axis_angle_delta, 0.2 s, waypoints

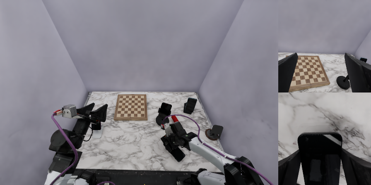R 218 -191 48, 35 28 -90, 59 -80 -2, 71. L 266 226 433, 92 -24 31, -34 -88 33, 87. Camera -87 21 884, 70 0 -71, 0 -100 -1

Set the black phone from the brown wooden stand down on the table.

right position: 0.2 0.0 -2.5; rotation: -0.36 -0.37 0.86 2.2; gripper: 5.6
left position: 0.0 0.0 0.0
